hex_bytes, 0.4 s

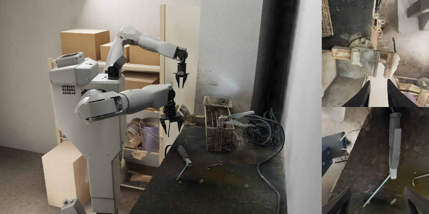R 61 695 1539, 11 99 1, 97 -11 20, 69. L 133 606 2062, -4 98 -21, -99 -1 17, 23. Base. Head 0 42. Camera 868, 0 34 94, 100 0 0

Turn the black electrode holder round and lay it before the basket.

86596E95E8D183F7AE4837FDA357647FC80080DBA6800801807800800
